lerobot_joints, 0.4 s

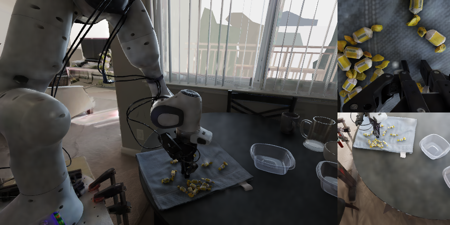R joints 24 27 -22 -141 38 162 -21, 458 -32 19, -1 1 -100, 17 98 1, 25. Camera 55 -508 557, 51 76 -40, 83 -55 0
{"j1.pos": 24.4, "j2.pos": 27.0, "j3.pos": -22.2, "j4.pos": -140.7, "j5.pos": 37.7, "j6.pos": 161.9, "j7.pos": -21.2, "grip.pos": 28}

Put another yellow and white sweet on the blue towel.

{"j1.pos": 23.1, "j2.pos": 27.4, "j3.pos": -22.1, "j4.pos": -140.2, "j5.pos": 37.8, "j6.pos": 161.9, "j7.pos": -22.9, "grip.pos": 27}
